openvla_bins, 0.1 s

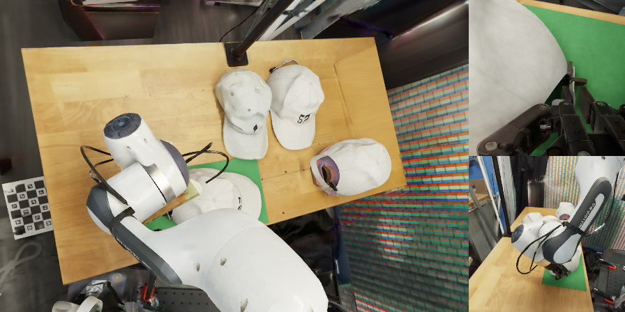R -187 137 839, 3 56 83, -85 45 -27, 11. Camera 886, 38 -12 -92

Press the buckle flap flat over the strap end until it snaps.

128 128 126 128 128 128 33
